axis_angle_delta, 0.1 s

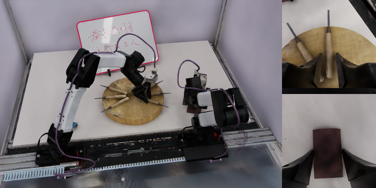R 223 -339 19, 71 -33 -62, -40 -92 2, 66. L 235 -104 68, -44 -64 -63, -83 56 1, 28. Camera -739 62 1041, 72 -10 -69, -13 -99 0

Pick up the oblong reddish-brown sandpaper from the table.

right position: 0.5 -1.0 1.4; rotation: -0.05 -0.18 -0.98 16.7; gripper: 4.6
left position: 0.0 0.0 0.0; gripper: 2.8
